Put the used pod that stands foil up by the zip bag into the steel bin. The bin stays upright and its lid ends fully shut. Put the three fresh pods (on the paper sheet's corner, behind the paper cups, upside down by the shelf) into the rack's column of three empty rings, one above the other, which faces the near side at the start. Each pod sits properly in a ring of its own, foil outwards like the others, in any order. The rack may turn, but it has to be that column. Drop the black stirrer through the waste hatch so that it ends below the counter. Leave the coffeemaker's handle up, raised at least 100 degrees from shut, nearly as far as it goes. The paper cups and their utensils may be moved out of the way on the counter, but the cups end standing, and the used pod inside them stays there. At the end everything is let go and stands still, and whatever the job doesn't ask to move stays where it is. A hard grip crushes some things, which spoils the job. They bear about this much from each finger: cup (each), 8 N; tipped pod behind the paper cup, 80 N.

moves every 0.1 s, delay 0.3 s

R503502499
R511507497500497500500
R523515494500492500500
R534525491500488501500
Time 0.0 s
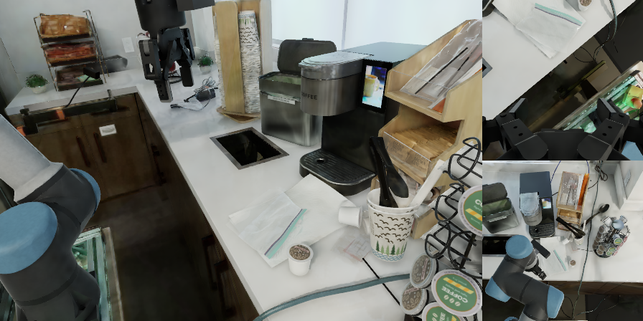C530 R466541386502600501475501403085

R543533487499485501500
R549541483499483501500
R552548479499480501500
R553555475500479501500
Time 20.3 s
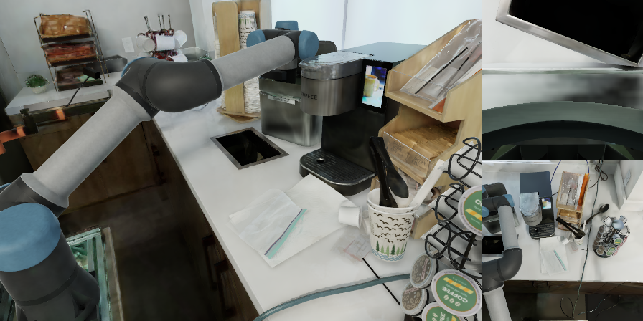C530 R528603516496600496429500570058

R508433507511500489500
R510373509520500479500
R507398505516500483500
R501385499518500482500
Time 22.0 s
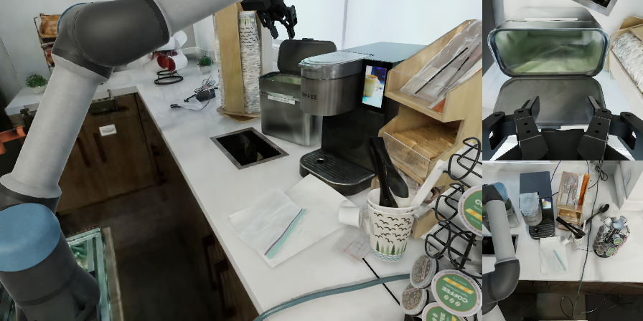C530 R529536516532589532429500570058

R566502540516500484500
R546503526511500488500
R522503512505500494500
R506503503
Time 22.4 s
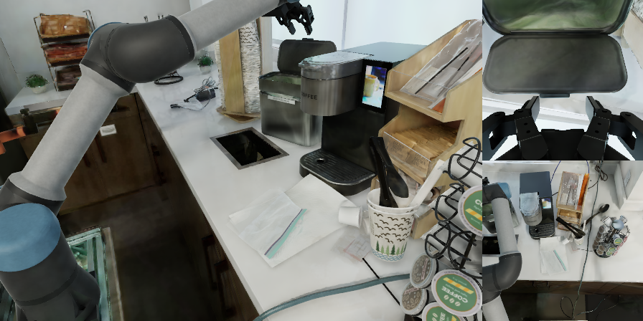C530 R545535528543579544429500570058

R501503500
hold
hold
hold
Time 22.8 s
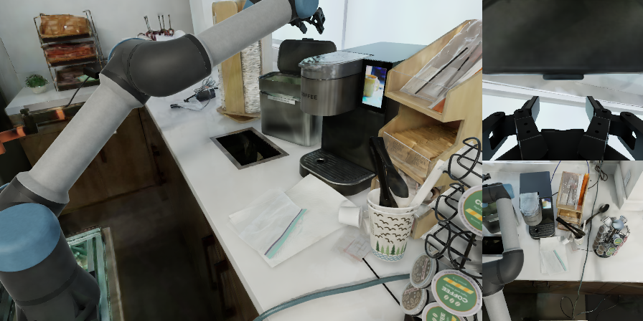C530 R556536534551569551429500570058

hold
R502506502
R504511504
R506516506
R506516506
R505516506
R505516506
R505516506
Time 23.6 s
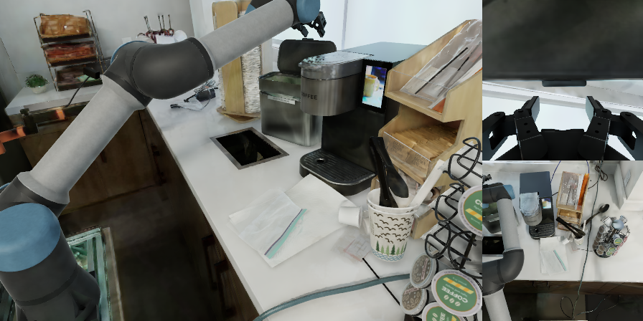C530 R558540536551569551429500570058

R499510501
R493502495
R488496490
R488494490
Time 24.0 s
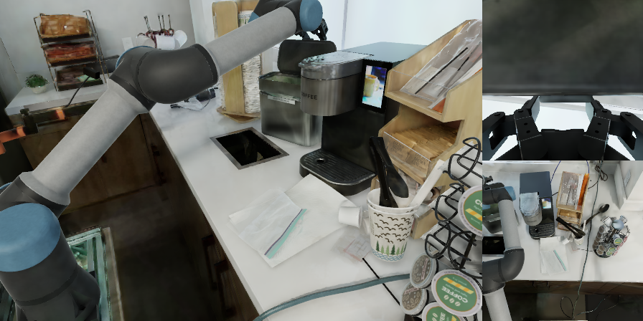C530 R560545537551569551429500570058

R488493490
R488493490
R488492489
R489493489
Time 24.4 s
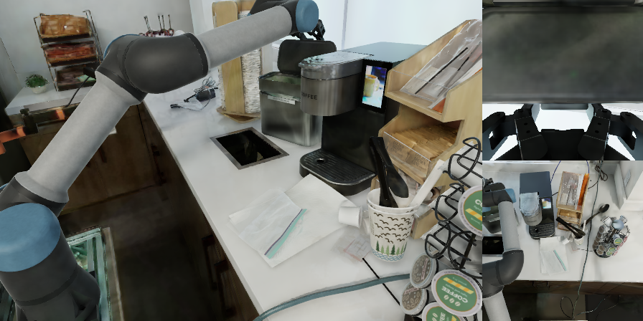C530 R556544534551570551429500570058

R489494489
R489495489
R488495488
R488495488
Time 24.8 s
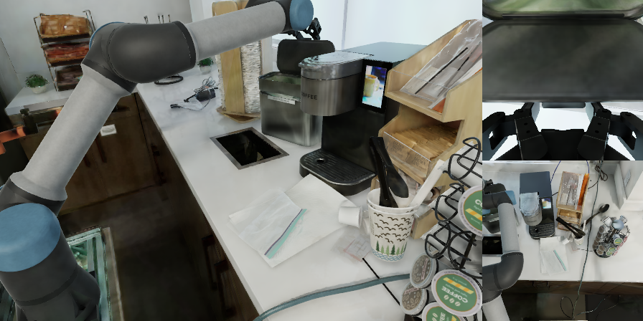C530 R553543531551570551429500570058

R490496490
R490497491
R489499490
R487500488
